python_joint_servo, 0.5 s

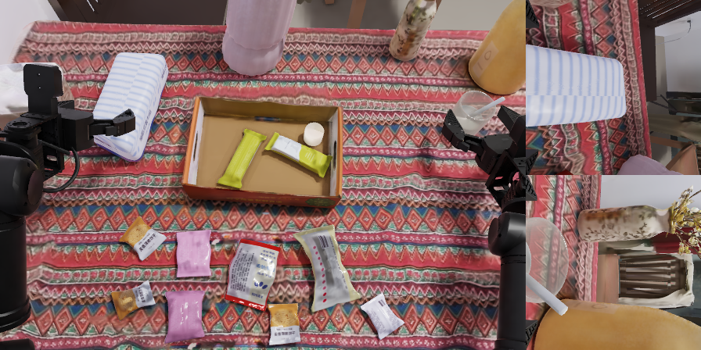R joints -20 -25 -10 -70 -14 17 23, 683 -455 74, 94 8 -34, 9 -100 0, 108. L joints -32 26 -1 -103 21 80 -10, 637 305 130, 71 -13 -69, -17 -98 0, 108. Camera 151 5 877, 42 -1 -91, 0 -100 1
right.servo_j([-0.345, -0.437, -0.179, -1.217, -0.246, 0.303, 0.404])
right.gripper.move(0.108)
left.servo_j([-0.555, 0.460, -0.010, -1.791, 0.368, 1.397, -0.183])
left.gripper.move(0.108)

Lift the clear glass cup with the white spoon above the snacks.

right.servo_j([-0.349, -0.439, -0.180, -1.220, -0.249, 0.321, 0.407])
right.gripper.move(0.062)
